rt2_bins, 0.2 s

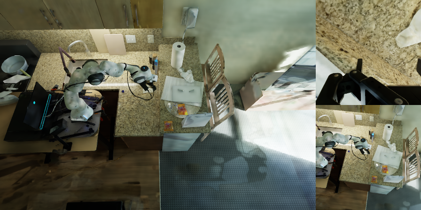R 705 136 174, 16 2 -99, -47 88 -6, 84. Camera 601 -813 1644, 8 45 -89, 99 -17 0

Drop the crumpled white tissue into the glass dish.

0 118 146 128 127 132 147 13
